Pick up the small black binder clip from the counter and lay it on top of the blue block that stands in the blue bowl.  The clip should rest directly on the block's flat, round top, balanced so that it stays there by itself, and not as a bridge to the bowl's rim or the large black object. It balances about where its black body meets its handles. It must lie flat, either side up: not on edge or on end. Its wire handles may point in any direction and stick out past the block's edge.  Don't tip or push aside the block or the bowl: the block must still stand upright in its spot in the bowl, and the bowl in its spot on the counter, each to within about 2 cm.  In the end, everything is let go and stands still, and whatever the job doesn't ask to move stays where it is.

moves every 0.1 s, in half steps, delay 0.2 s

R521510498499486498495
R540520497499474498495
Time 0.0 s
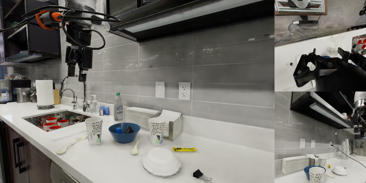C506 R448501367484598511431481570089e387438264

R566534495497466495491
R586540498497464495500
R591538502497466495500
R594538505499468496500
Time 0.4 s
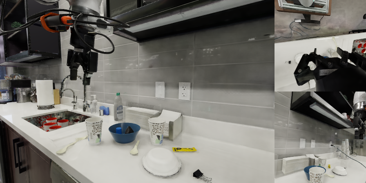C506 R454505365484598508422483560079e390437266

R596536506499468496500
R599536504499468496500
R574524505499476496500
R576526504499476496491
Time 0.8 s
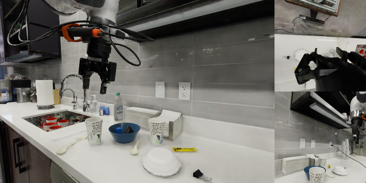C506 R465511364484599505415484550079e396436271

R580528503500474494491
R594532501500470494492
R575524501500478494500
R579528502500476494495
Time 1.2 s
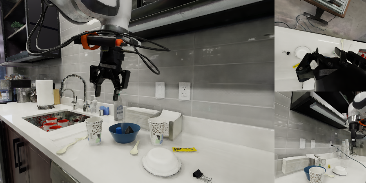C506 R475516364485599503409485539070e401436277

R585530502498474493495
R596534499498470493495
R577526500499478496500
R582530499499476496495
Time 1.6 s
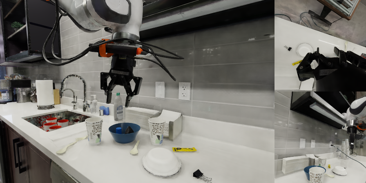C506 R484521364487599502405487528065e407436282

R587532501500474494495
R596536499500470494500
R577528500500478494500
R582530499500478494495
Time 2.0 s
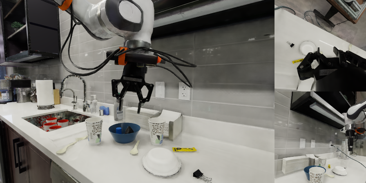C506 R494527363488599500402488517060e412437287

R585534500500474494495
R596538499500470494500
R578528498499476496500
R582534499500476494500
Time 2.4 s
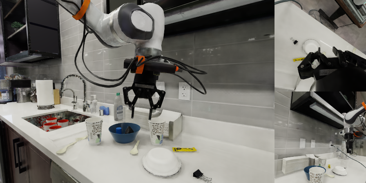C506 R504533363490599499401490506055e418438292

R585536500500474494500
R594540499502470494500
R578530498502478494500
R582534499502478494500
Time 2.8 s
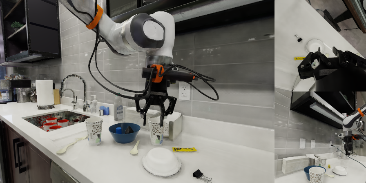C506 R514539362492600498401492494055e424441297

R583538502502474494500
R591544502502470494500
R574534503501478496500
R578540504503478497500
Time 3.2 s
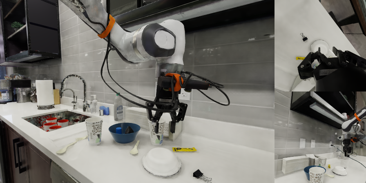C506 R525545361494600497402494480055e430445302

R582544506503474497500
R588550505506472495500
R571538506505478497500
R569544508505478497500
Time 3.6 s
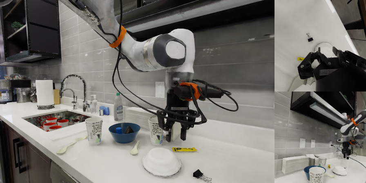C506 R533551360496600496405495471055e436448306

R566544511505478497500
R565544513507476498500
R561542514507480498500
R550532513507484498500
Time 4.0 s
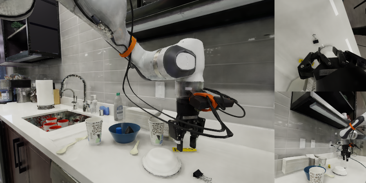C506 R542559359498600496409496459055e443454309

R540528512507484498500
R531524514507484498500
R525520514507484498500
R523518513507486498500
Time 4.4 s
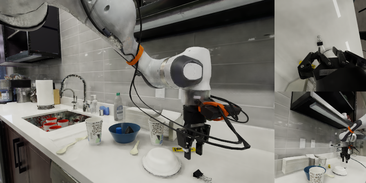C506 R547564359499600497412497453055e446457311

R521516513506486500500
R520516510506488500500
R522516511507488498500
R520514510507490498500
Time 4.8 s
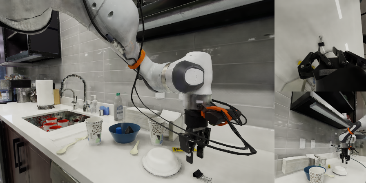C506 R549568359499600497415497447055e448459312

R517508511507492498500
R514504510506494500500
R512500510506496500500
R512498510506498500500
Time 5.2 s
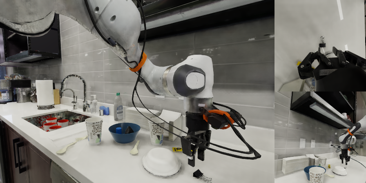C506 R550570359500600497417498444055e449460312

R512498510506498500500
R512498510506498500500
R510498507
R509500505
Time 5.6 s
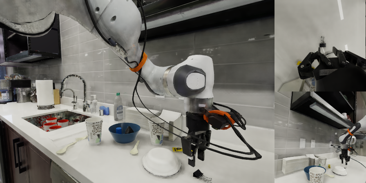C506 R550570360500600499418499443055e450460312

R505500504
hold
hold
hold
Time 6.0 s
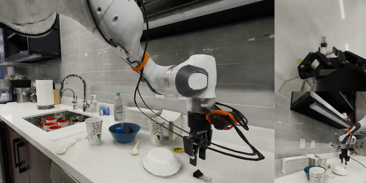C506 R551570360500600500418500443055e450461311

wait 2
R502518499
R505534497
R505538497
R505542497
R502536499
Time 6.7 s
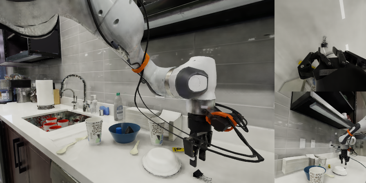C506 R552572361500600500418500443055e451462312

R502530499
R500524500
R500518500
R500516500
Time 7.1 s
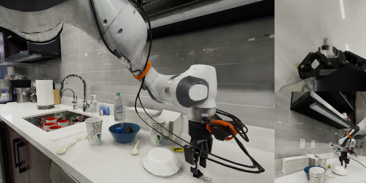C506 R552577360500600500418500443055e453464313

R500516500
R500516500
R498514499
R498512499
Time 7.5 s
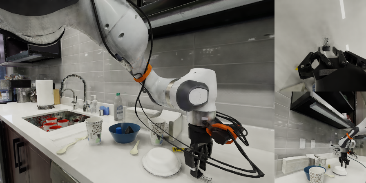C506 R552580360500600500418500443055e454465313

R498508499
R498504499
hold
hold
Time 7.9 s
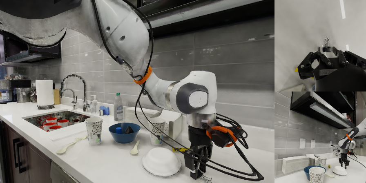C506 R552582360500600500418500443055e454466314

hold
R499500498500500500460
R499500498500500500460
R498500499500500500460
R498500499500500500460
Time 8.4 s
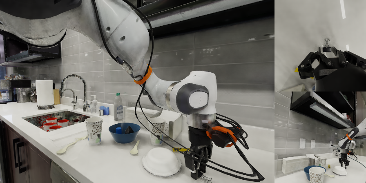C506 R552582360500600500418500443043e454466314

R496500499500500500467
R496500499500500500469
R496500499500500500469
R496500499500500500469
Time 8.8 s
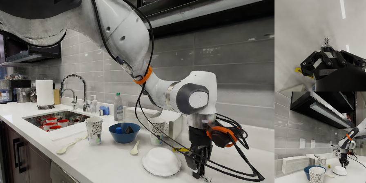C506 R552582360500600500418500443032e454466314

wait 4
R496482499
R494464500
R485428510
R476394518
R450374533
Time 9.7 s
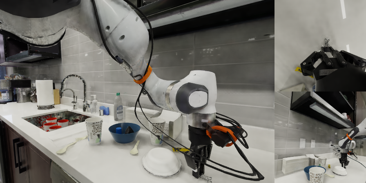C506 R553580361500600501418501443032e453465313

R432366547
R420388551493504502490
R419412549491504502490
R423434542491504502490
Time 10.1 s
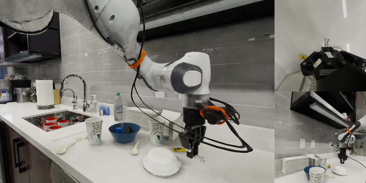C506 R548565368500600504419502442032e448459311

R446460521491504502490
R448466520491506502490
R445466523492506500490
R437462536492506500490
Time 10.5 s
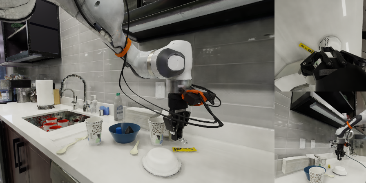C506 R537555377500600504419502441032e441454311

R448466526492506500490
R443466529492504500490
R441468530492506500490
R435468537492506500490
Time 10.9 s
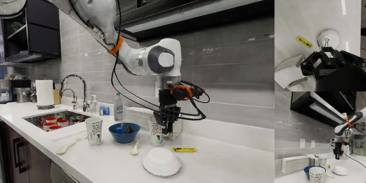C506 R529552384499600504419502442032e438452311

R448474526490506499490
R448474528490504499490
R445476532490506497490
R438474540492506498490
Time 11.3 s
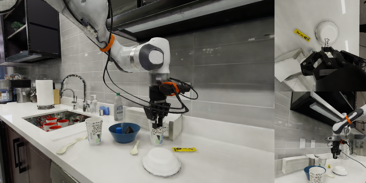C506 R519549392499600503419501441032e434450312

R450478527492506498490
R448478528492504498490
R447480530492506498490
R439480538492506500490
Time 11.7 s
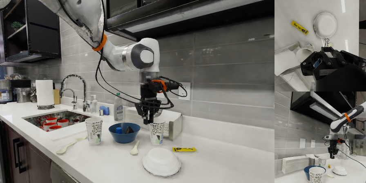C506 R511547400499600504419501441032e431449313

R452482528490506497490
R451482531490506497490
R450480535490506497490
R443480544492506498490
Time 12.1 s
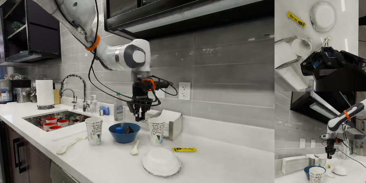C506 R502546407499600503419501441032e429449315

R459480532492506498490
R460480536492506498490
R457482539491506495490
R450482550491506495490
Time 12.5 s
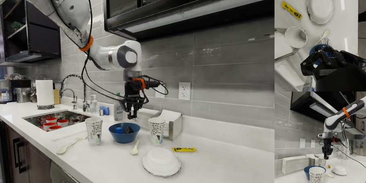C506 R493546413498600504419501441032e427449316

R463486541491504495490
R462490545493504496490
R468492545492506498490
R470494545492506498490
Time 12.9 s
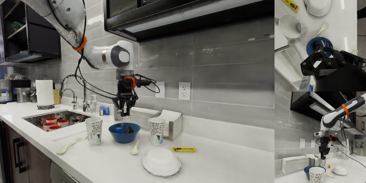C506 R484544420498600503419501441032e425449318

R472496544490506497490
R483496535491506495490
R489496530491506495490
R495496525491506495490
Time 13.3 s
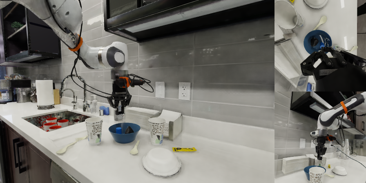C506 R476544426498600503419500441032e424450320

R498494522493506496490
R498494520493506496490
R499494516493506496490
R499494516491506495490
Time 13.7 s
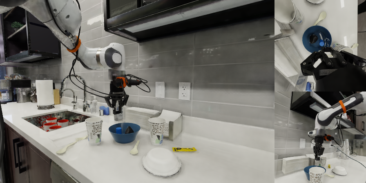C506 R473544429498600503419500441032e424451322

R499494516491506495490
R501494517491506495490
R507494512493506496490
R510496509493506496490
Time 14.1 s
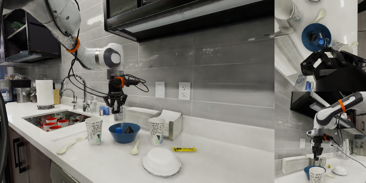C506 R471544431498600503419500441032e423452323

R513496504493506496490
R513496504493506496490
R513494504493506496490
R513494504493506496490
R513494506493504496490
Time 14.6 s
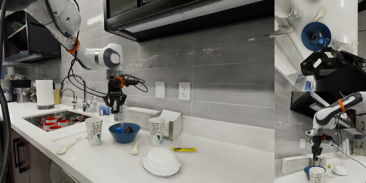C506 R471544432498600503419500441032e423452323

R508496507497504497490
R507496506
R504498501
R502498499
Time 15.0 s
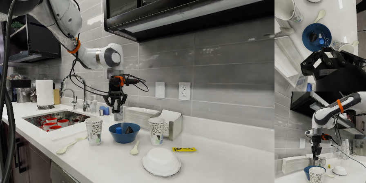C506 R472544433499600500418499443032e424453325

R501498496
hold
hold
hold
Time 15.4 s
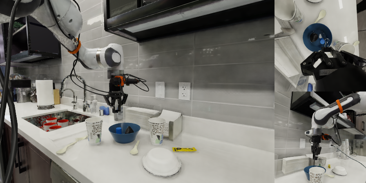C506 R472544433500600500417500444032e424454326

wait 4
R506522502
R513546506
R513568506
R512580510
R509570511
R507556511
R507542511
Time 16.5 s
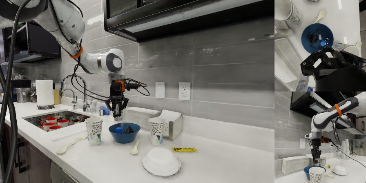C506 R473553432499600498417498444032e425456328

R508536509
R506534508
R506528508
R506528508
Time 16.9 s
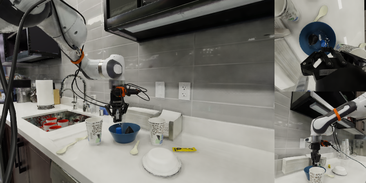C506 R473558433499600498417498444032e426457329

R506526508
R506528508
R507526506
R507524506
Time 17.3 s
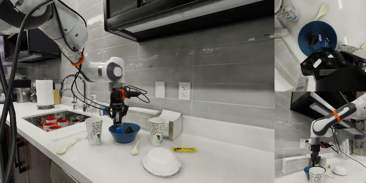C506 R473561433499600498417498444032e426458330

R508522509
R508516509
R508512509
R508510509
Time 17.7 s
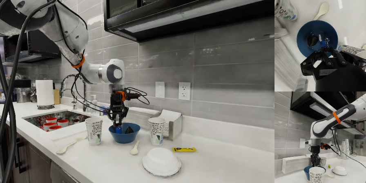C506 R473563433499600498417498444032e426459330

R506510508
R506510508
R505508506
R504506501
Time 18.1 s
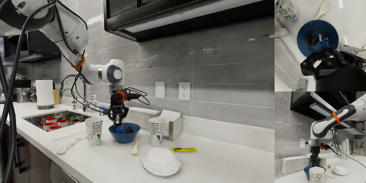C506 R473563433499600499417499444032e427459330

R504502501
hold
hold
hold
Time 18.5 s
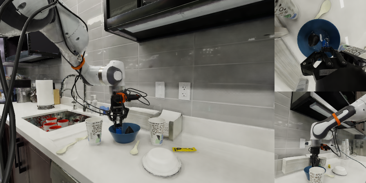C506 R474564434500600500417500444032e427459331

hold
hold
hold
R498498501500498500523
R498498501500498500523
